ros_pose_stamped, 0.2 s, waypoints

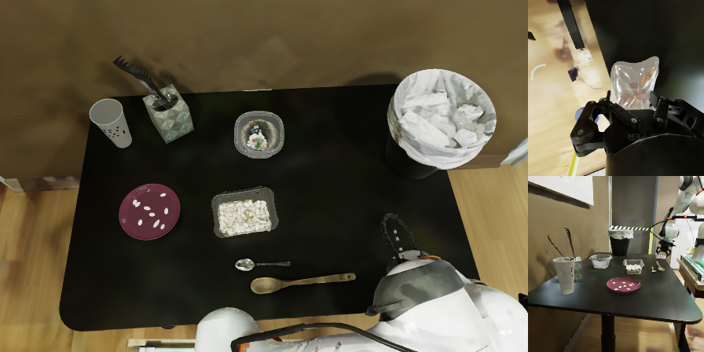R 219 -494 4, 17 -3 -99, 97 -19 17, 82. Camera 33 -48 1137, 45 0 -89, 1 -100 0
pose: {position: {x: 0.2191, y: -0.4939, z: 0.0036}, orientation: {x: 0.770, y: 0.633, z: 0.056, w: 0.066}}
gripper: {position: 0.0823}

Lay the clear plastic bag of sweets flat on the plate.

pose: {position: {x: 0.2188, y: -0.4926, z: 0.0179}, orientation: {x: 0.769, y: 0.633, z: 0.055, w: 0.068}}
gripper: {position: 0.0422}
